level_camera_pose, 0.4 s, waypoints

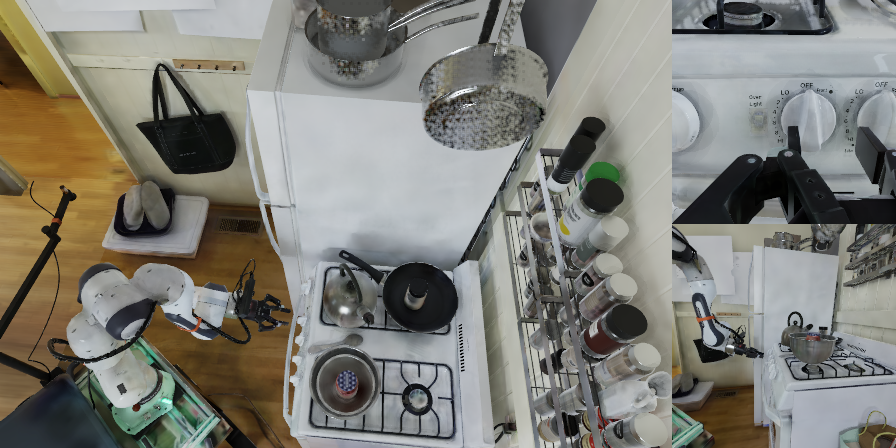R -174 1549 569, 94 31 -10, -11 0 -99, 43. Camera 1517, 0 85 53, 100 0 0
R456887392594531490489500401043

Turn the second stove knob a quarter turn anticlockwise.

R467894393594532491491500400043
